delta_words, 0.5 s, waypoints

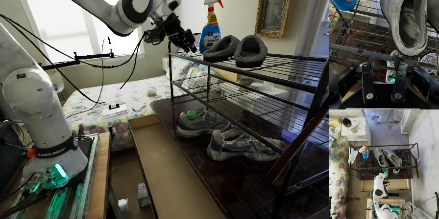R 105 80 732, 60 75 27, 49 -8 -87, 45. Camera 444, -4 44 90, 100 9 0

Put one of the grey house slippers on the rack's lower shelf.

R right 46 up 42 near 15 tipaway 9 ccw 2 tipright 6 close 1
